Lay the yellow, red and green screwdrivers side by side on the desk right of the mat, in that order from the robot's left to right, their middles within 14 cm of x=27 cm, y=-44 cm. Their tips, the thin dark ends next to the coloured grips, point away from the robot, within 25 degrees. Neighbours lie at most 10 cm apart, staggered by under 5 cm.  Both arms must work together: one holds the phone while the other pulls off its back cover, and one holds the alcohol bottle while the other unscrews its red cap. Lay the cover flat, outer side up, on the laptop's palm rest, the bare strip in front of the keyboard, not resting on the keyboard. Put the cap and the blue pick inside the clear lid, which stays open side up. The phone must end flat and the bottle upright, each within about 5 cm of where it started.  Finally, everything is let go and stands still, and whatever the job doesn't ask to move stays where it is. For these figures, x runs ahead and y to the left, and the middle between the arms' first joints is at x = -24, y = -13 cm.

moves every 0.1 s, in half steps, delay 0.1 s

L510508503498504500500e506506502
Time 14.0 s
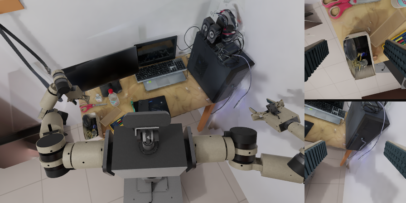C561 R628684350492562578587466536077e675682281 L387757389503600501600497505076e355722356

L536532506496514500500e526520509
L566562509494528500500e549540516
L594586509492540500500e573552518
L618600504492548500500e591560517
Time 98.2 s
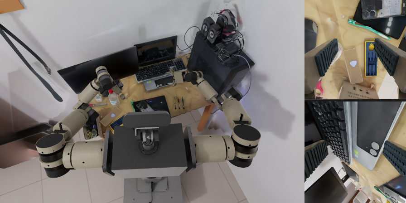C561 R531788465438566543523567429075e607728374 L448760408516598513564499423053e399725367

L452460492506466496500e478502499
L458466492506470496500e482502499
L464474494504476496500e486502499
L472482497504482496500e488502499
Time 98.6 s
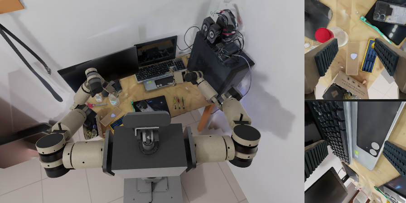C561 R531788465438566543523567429075e607728374 L438752406515597521581500441053e395725367

L484490497504490498500e492502500
L494496498e498500500
hold
hold
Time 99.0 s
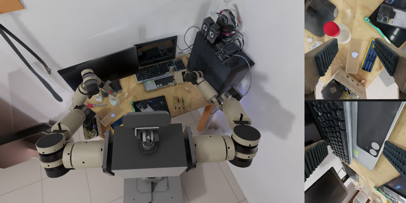C561 R531788465438566543523567429075e607728374 L435750406515596524584500446053e394726367

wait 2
L494506510
L489512519
L487512519e464490502
L485512519e460486502
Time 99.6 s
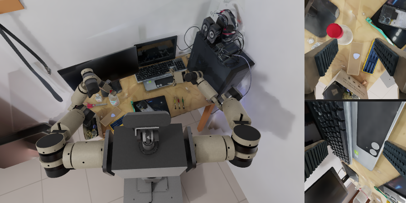C561 R531788465438566543523567429075e607728374 L434751408515596524584500446053e392726367

L483512519
L487514519
L485514519
L489508511
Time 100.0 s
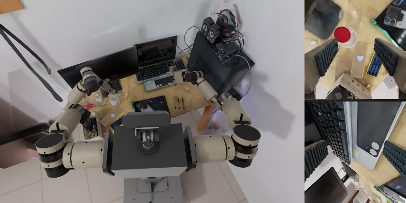C561 R531788465438566543523567429075e607728374 L431754413515596524585500447053e386724367

L493510512e484494499
L493516516e482496499
L489518517
L491520518
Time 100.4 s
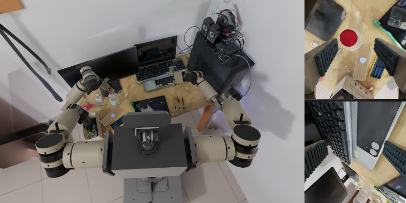C561 R531788465438566543523567429075e607728374 L429757416515596524585500447053e383724367

L493518516
L496510510
L498514506
L502520504
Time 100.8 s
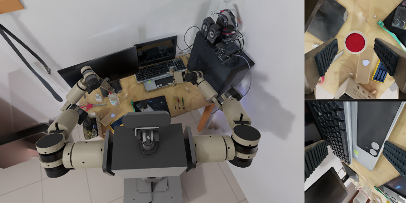C561 R531788465438566543523567429075e607728374 L428760419515596524585500447053e382725366

L502518504
L502512502
L500504500500500500460
L500500500500500500460
